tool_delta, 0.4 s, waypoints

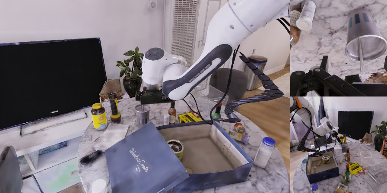R 15 396 722, -4 86 51, -100 0 -9, 88. Camera 583, -1 44 90, 100 2 0

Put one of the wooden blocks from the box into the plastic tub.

R655406451498557493500
